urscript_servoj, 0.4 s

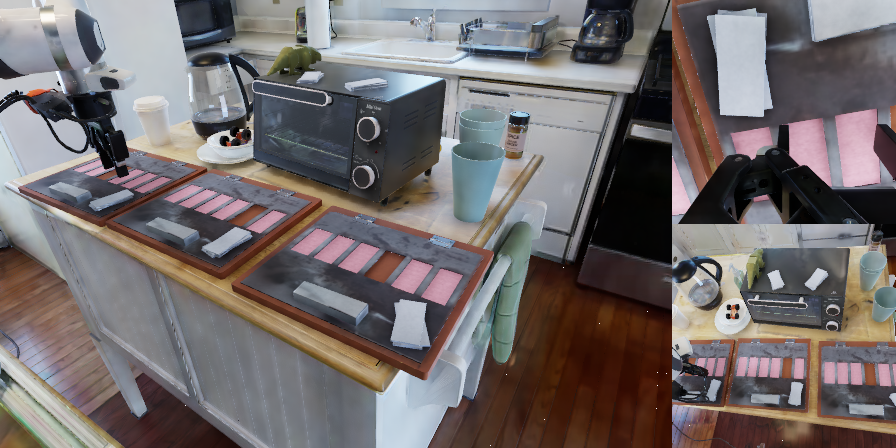R joints -9 26 41 -130 -30 146 64, 444 291 52, 0 0 -100, 17 99 0, 65. Camera 1 -567 410, 71 47 -52, 54 -84 -3
servoj([-0.1656, 0.4492, 0.7144, -2.2652, -0.5247, 2.5454, 1.1127])
rq_move(67)

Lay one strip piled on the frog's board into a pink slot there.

servoj([-0.2327, 0.3526, 0.7436, -2.4062, -0.4819, 2.6120, 1.1030])
rq_move(87)
